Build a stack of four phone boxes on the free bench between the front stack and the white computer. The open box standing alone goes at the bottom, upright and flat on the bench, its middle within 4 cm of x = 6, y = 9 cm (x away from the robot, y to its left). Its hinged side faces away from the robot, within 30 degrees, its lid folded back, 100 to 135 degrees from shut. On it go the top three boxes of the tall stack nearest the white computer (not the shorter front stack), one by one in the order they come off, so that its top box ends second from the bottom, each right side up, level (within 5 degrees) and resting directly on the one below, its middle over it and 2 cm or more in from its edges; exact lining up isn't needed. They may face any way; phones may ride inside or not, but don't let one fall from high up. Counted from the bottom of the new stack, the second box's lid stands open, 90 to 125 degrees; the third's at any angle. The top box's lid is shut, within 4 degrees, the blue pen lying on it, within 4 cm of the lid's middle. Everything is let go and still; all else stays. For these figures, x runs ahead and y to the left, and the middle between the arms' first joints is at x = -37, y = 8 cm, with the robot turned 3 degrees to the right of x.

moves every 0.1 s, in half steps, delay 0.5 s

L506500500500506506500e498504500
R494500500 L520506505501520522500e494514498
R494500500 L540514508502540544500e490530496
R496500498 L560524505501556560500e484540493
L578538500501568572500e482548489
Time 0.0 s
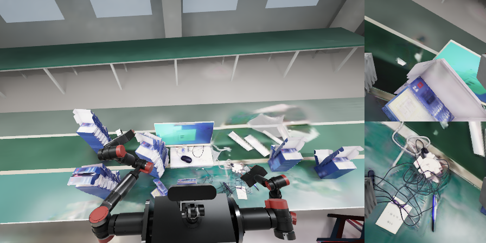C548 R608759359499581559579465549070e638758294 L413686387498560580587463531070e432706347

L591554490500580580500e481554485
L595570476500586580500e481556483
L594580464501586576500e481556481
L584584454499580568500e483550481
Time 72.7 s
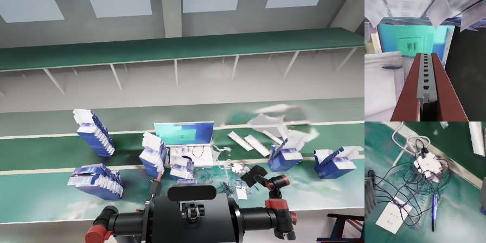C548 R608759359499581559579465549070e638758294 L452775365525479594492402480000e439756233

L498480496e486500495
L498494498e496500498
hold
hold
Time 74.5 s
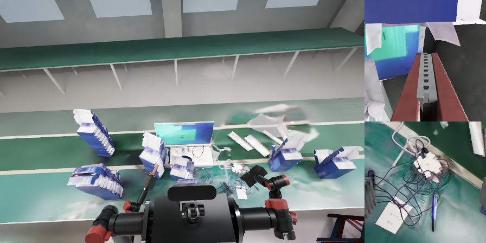C548 R608759359499581559579465549070e638758294 L451758371539474588490403476000e429760236

L493500518
L485500521
L489498514
L490498508
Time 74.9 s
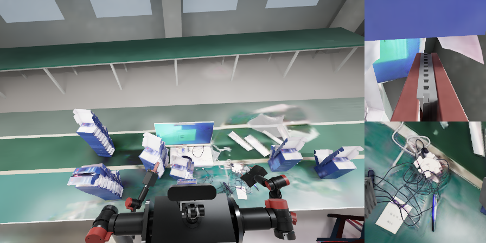C548 R608759359499581559579465549070e638758294 L451758376539474588490403476000e428762241

L484500509
L482500509
L482500509
L482500509
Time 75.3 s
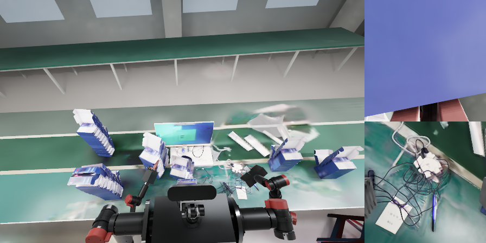C548 R608759359499581559579465549070e638758294 L450758379539474588490403476000e426764244

L481500511
L486500495
L491500478
L493500476
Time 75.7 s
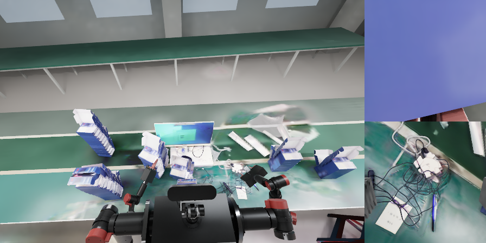C548 R608759359499581559579465549070e638758294 L447758381539474588490403476000e424764246

L491502478
L489504475
L491504478
L489502477
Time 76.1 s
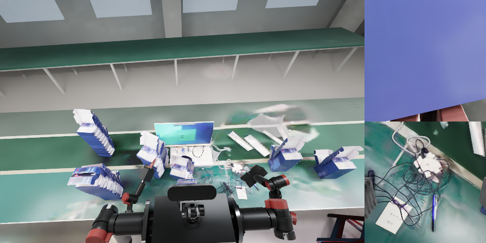C548 R608759359499581559579465549070e638758294 L443758380539474588490404476000e422765246

L487504477
L487504479
L485504479
L483506479
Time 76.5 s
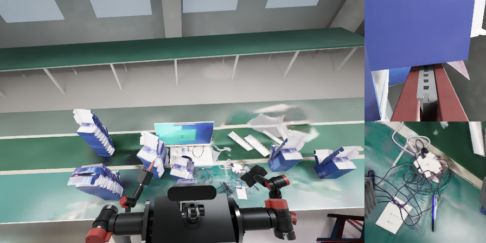C548 R608759359499581559579465549070e638758294 L441759375539474588490403476000e422763241

L487504485
L482506497498502500500
L476508503496502502500
L482506503
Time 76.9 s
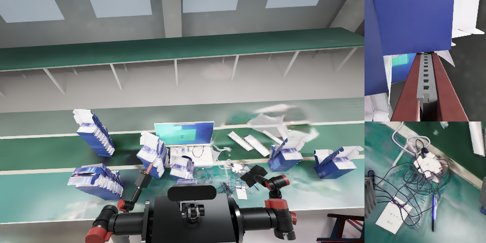C548 R608759359499581559579465549070e638758294 L438759371539474588490403476000e422762238

L484506507496500502500
L479506511
L478506509498500502500
L477506511496500502500
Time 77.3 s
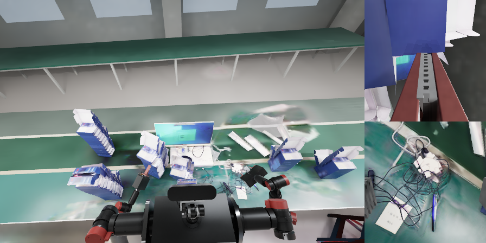C548 R608759359499581559579465549070e638758294 L434761369540476588490403478000e419761236

L477508511
L480508509498500502500
L477506511496500504540
L475506511494498504540
